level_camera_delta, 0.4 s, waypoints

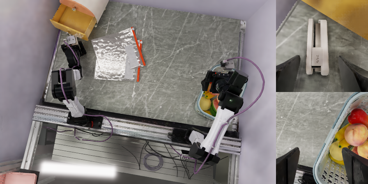R 354 1098 268, -14 74 66, 99 17 2, 74. L -374 1334 553, -21 33 92, 97 0 23, 68. Camera 1371, 0 98 20, 100 0 0

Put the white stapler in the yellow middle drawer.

R408533551490510539480 L499517502499499500501
